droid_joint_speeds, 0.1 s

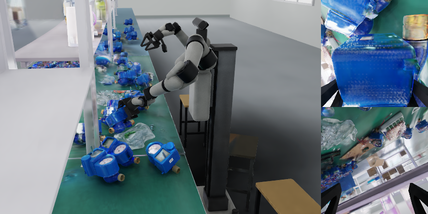R joints 47 67 127 -141 26 -39 -86, 278 -264 428, 78 0 -62, 34 84 43, 89. L joints -54 61 -83 -119 -35 13 -15, 424 71 122, 55 -47 -69, -47 52 -72, 73. Camera 403 1860 814, -10 -93 -34, -99 10 0

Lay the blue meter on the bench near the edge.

[0.00, 0.00, 0.00, 0.00, 0.00, 0.00, 0.00, 0.01, -0.10, 0.12, 0.00, -0.11, 0.05, -0.04, -0.02, 0.65]
